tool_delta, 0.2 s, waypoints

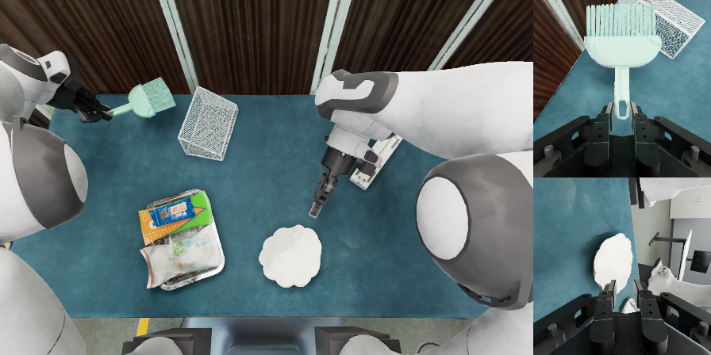R 121 719 226, -39 55 -74, -15 -83 -54, 24. L -455 697 500, 39 90 20, 46 0 -89, 21. Camera 843, 0 92 39, 100 0 0

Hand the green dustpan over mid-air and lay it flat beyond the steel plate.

R496503498503500497531 L502504501500500500484
